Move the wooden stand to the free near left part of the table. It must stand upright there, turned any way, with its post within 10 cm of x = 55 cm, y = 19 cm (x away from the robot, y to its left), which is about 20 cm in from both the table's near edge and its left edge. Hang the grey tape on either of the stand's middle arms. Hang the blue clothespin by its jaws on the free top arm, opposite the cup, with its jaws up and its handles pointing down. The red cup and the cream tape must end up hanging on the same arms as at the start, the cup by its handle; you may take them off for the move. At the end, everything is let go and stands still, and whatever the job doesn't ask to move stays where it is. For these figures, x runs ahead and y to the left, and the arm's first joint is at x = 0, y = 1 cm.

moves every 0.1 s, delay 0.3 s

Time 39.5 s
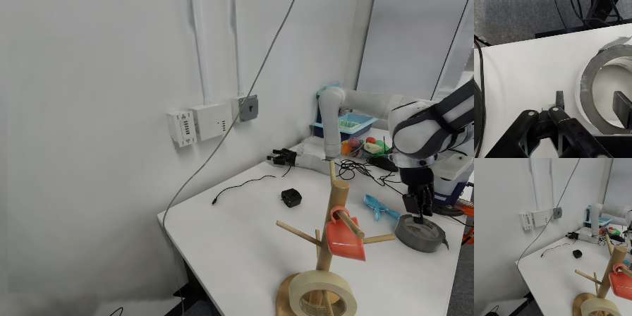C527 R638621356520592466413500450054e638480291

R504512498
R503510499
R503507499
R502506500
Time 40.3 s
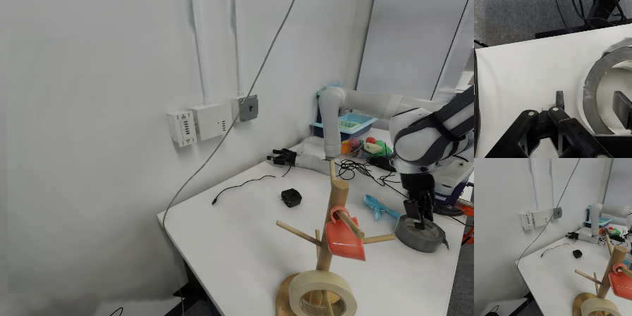C527 R638625355520592467414501450054e638481292

hold
hold
R499498500
R499498500
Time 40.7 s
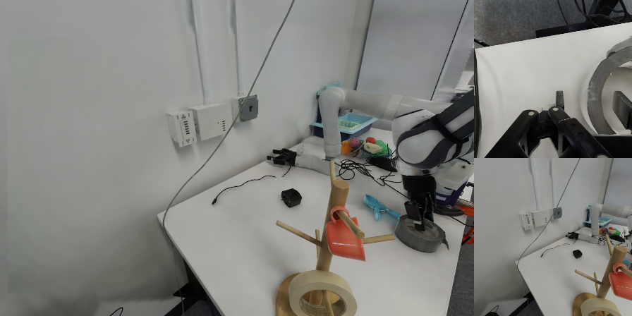C527 R639626355520593468413501450054e638481292

R499497500
R499498500
R499498500
R499498500
R499498499
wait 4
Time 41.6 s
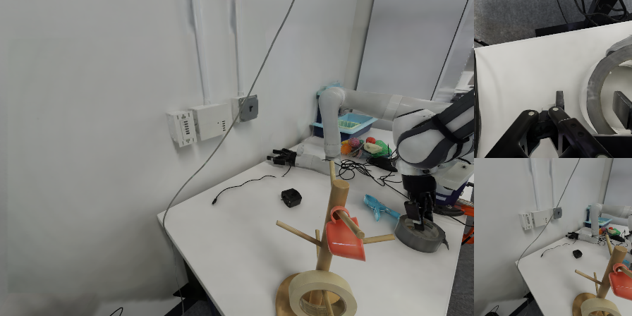C527 R639626355519593468413501451054e638481292

R501500499499500500460
R501500499499500500460
R500500499499500500460
R500500499499500500460
R500500499499500500468
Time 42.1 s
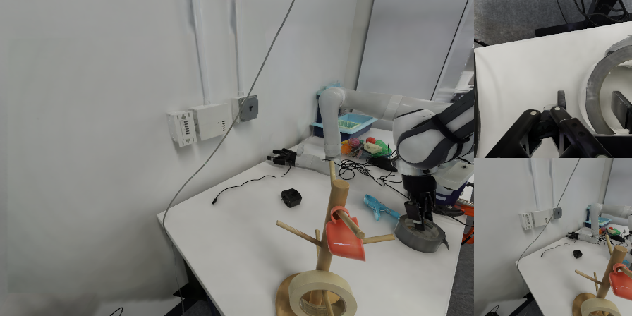C527 R639626355519593468413501451041e638481292

R501500500499500500478
R501500500500500500483
R501500501500500500483
R500500501500500500483
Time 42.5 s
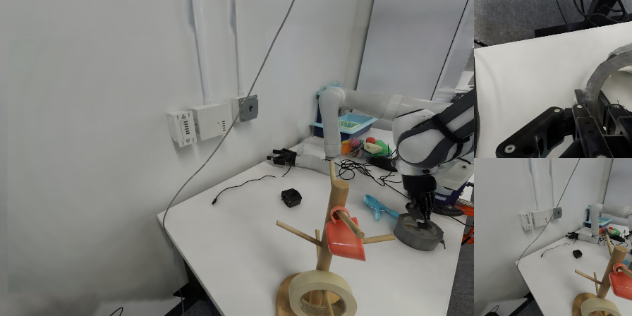C527 R639626355519593468413501451016e639480291

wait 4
R500485501
R500470501
R500455501
R500446502
R502457501
R504473500
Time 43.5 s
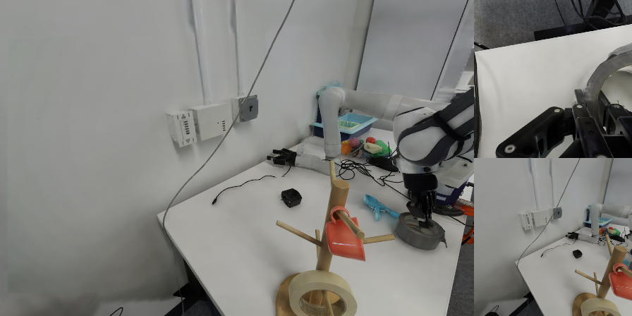C527 R639623354519593467413500451016e639479290

R506489499
R507498497
R507501497
R505501499
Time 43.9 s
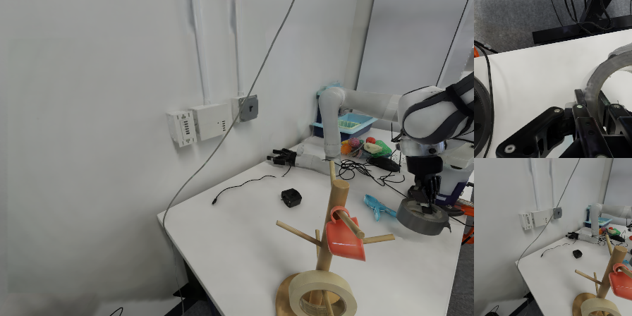C527 R637610355517593468412499452016e641474285

R503499501
R500499502
R499499502
R498499502
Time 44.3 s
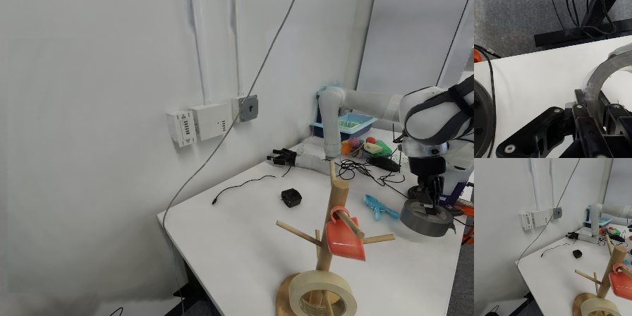C527 R639611354519592467413500451016e641473285

R498499502
R499499502
hold
hold
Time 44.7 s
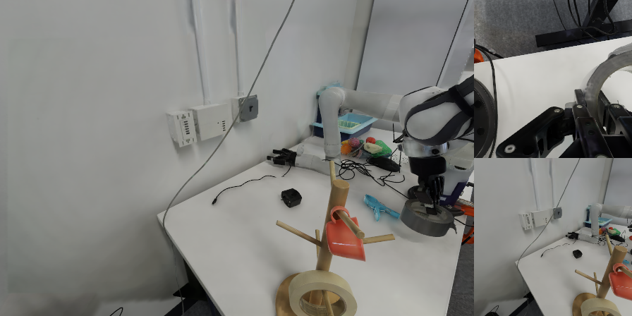C527 R639611354519593467413500451016e641473285

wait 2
R488491488500500507490
R477482477501500513490
R463469462501500521490
R454459452502499527490
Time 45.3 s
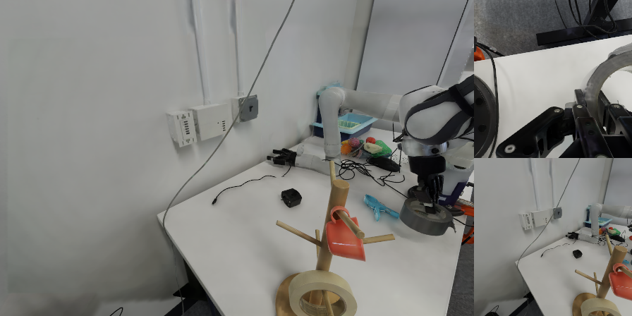C527 R639610355519593468413501451016e642472283

R451453447502499530490
R452451445503499531490
R458458450503499528490
R463465456503499525490
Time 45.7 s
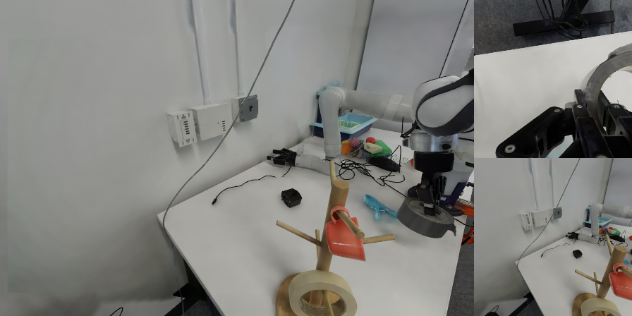C527 R628604347503595469414486451016e644466276

R467471462503499522490
R476480474503499516490
R475482477503499516490
R471482477503499517490
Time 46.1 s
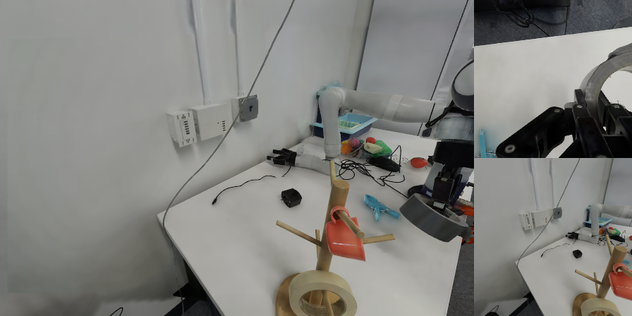C527 R615592333478593471420465451016e651458260

R465480475503500519490
R472483481503500515490
R470483480503499516490
R466483479503499517490
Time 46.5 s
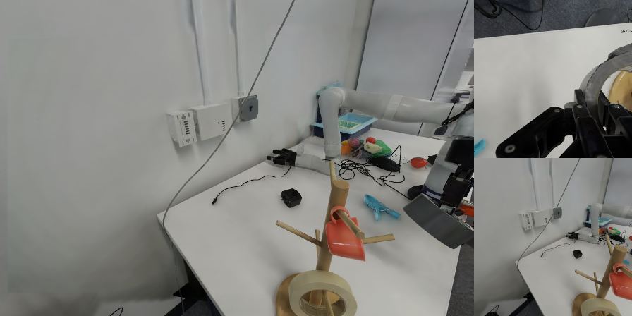C527 R607587324464589472426454450016e653456252

R460482476503499519490
R468485481503499515490
R467485480503499515490
R465484481503500516490
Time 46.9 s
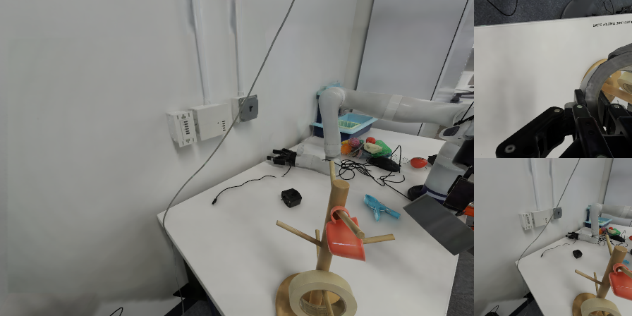C527 R598583318451583473433445450016e655454246

R462484480503500517490
R466486482503500515490
R470487485504500513490
R474488489504500512490
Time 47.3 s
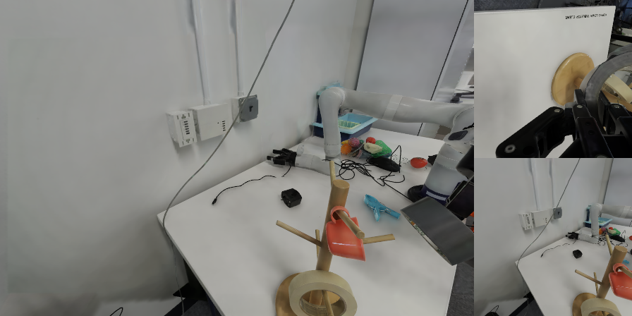C527 R588580310439575474443435449016e656454242

R478489493504500510490
R481490495503500509490
R483490497503500508490
R484490498503500507490
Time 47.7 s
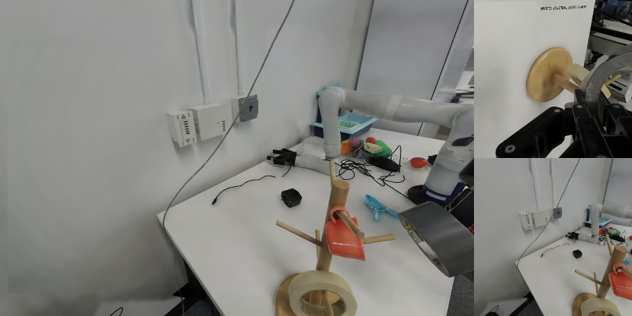C527 R581578305431568475450430449016e657454239

R484490498503500507490
R484490498502500507490
R484490498502500507490
R487491500502500506490
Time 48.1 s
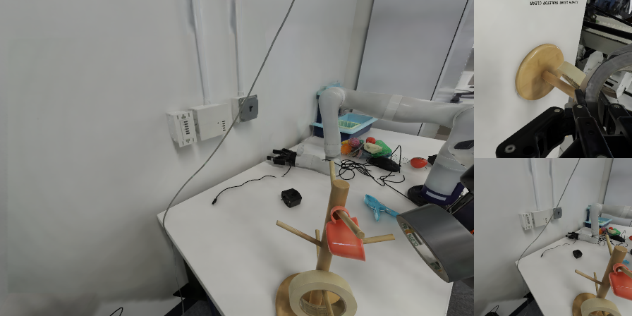C527 R578577303428565475453429448016e657454239

R489492501502500505490
R491492503502500504490
R492492503502500504490
R492492503502500504490
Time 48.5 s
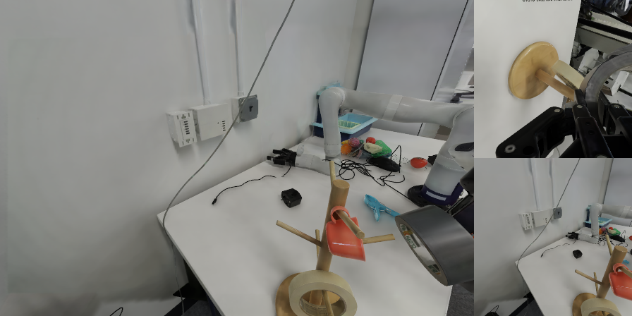C527 R576577302427563476455428448016e657454238

R492492503502500504490
R493493503502499503490
R495494502
R497496502
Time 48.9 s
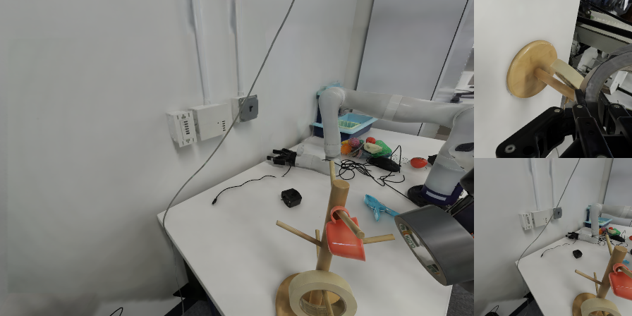C527 R575577302426562476456427447016e657454238

R498497503
R499498503
R499499502
hold
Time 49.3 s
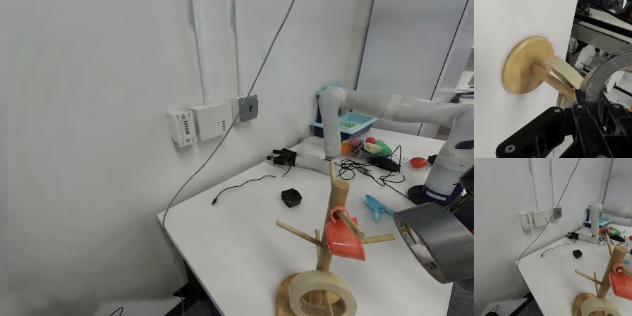C527 R574575302425562477457428446016e657453237

hold
R501502501
R501502501
R500502501
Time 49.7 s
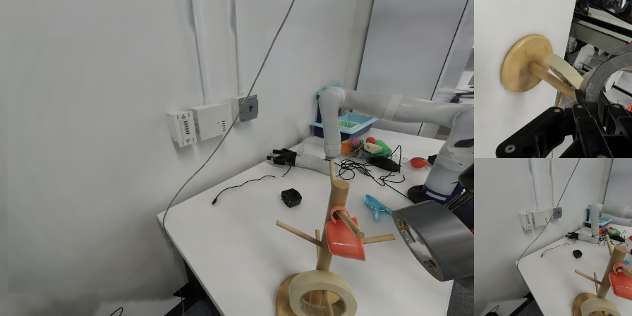C527 R574575302425562477458428446016e657453237

R500502501
R500502500
R500502500
R500502500
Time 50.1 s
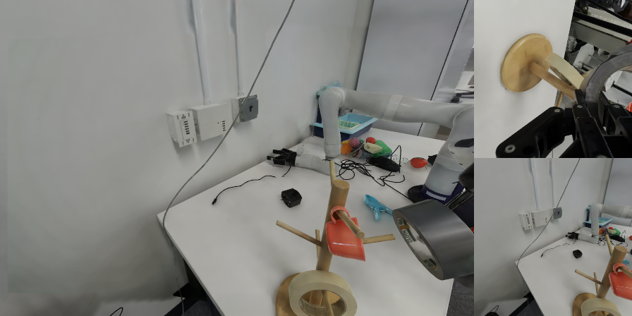C527 R574575302425561477458427446016e657453238

hold
hold
hold
hold
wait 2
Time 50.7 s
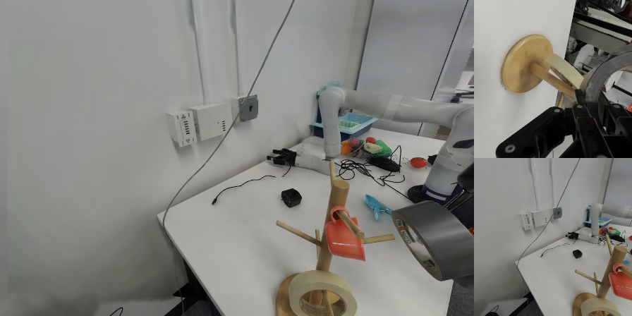C527 R574575303425561476458427446016e656454239

R492506502
R483511505
R474516507
R468519509
R465522511
R465522511
R473518509
R476517508
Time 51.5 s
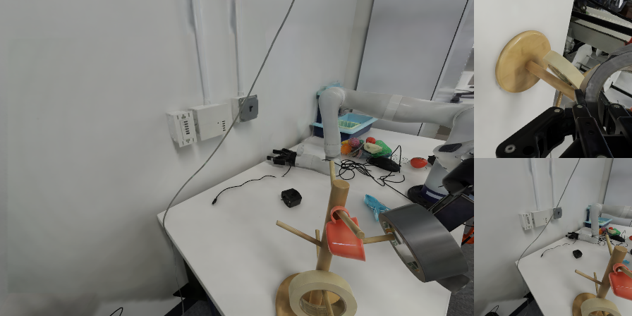C527 R568577303424560475459426446016e653454243

R480515507
R482514506501502498490
R485512504501502498490
R488512503502502498490
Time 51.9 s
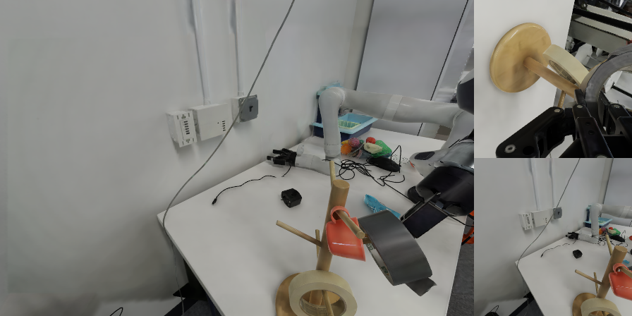C527 R560582305424560474460426446016e647456251

R491513502502502498490
R493513501502502498490
R494513501502502499490
R495513501502502499490
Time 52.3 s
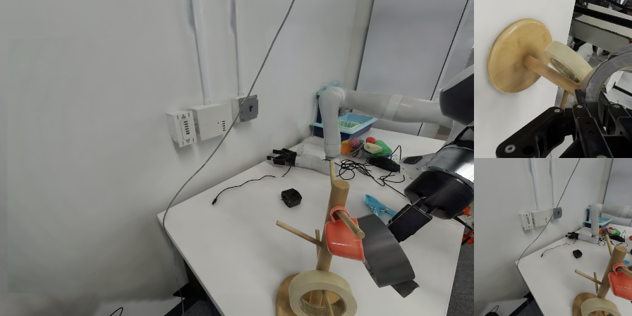C527 R557584306424560474459426447016e644457254

R495513502502502498490
R496510502502502498490
R496507501502502498490
R497505501502502498490
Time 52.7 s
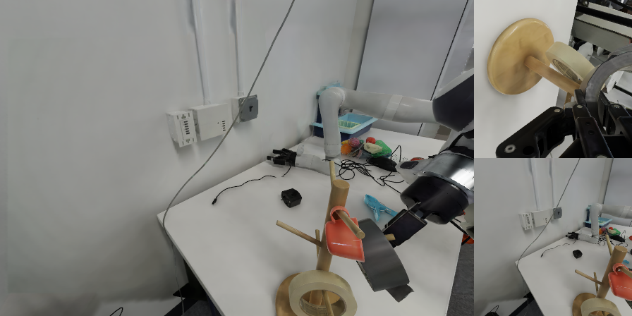C527 R556587306424560474460425447016e643458256

R498504501502502498490
R498504501502502498490
R498504501502502498490
R498503500
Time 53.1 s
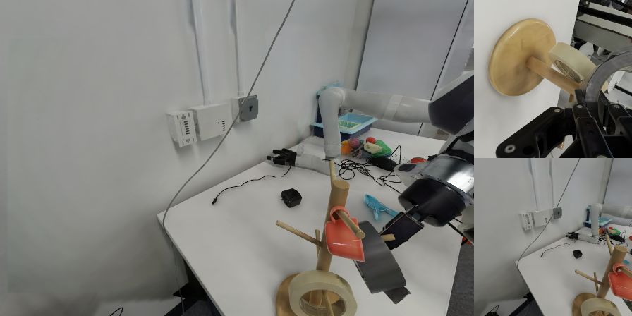C527 R555588306424560474460425447016e642458257

R499502500
hold
R502500501
R503500501
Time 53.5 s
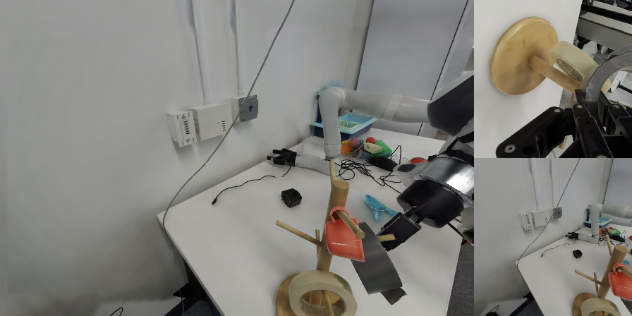C527 R554589306425561476458427446016e642459257

R502500500
hold
R500500498
R500500498
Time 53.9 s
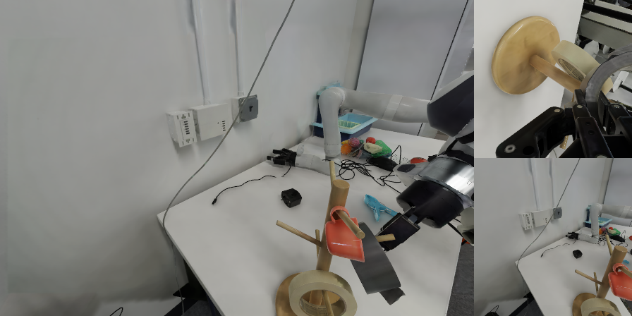C527 R555589307425562477457427447016e641459256

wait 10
R501500499500500500520
R501500499500500500520
R501500499500500500520
R500499499500500500511
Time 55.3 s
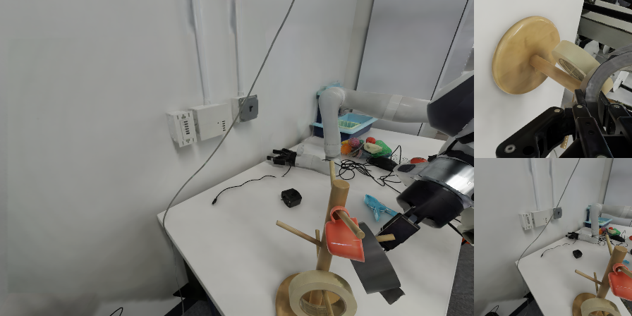C527 R554589307425562477457427447016e641459257

hold
hold
hold
hold
